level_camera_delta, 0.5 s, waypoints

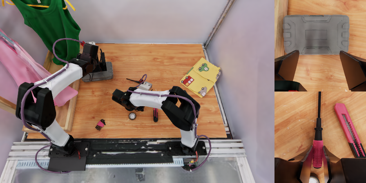R 42 814 347, 40 75 53, 86 -12 -49, 21. L -234 719 534, -12 70 70, 99 0 16, 87. Camera 844, 1 88 47, 100 -2 0

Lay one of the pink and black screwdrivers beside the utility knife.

R485511503504499507486 L500500500500500500501
